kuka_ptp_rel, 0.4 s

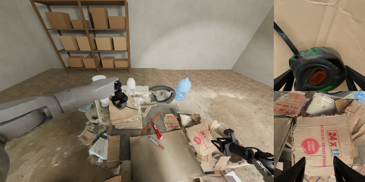R joints 36 -39 -26 117 -32 -39 21, 431 -463 118, 74 20 -64, 26 -97 0, 45. L joints 82 43 -91 -82 -9 -19 78, 680 199 206, 4 -4 -100, -53 85 -6, 78. Torso joints -625. Base. Camera 153 61 727, 81 1 -58, 1 -100 0

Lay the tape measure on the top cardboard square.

R: GRIP(45.6)
L: PTP_REL {A1 -0.14, A2 0.03, A3 0.15, A4 -0.02, A5 -0.01, A6 -0.54, A7 -0.10}
L: GRIP(90.0)
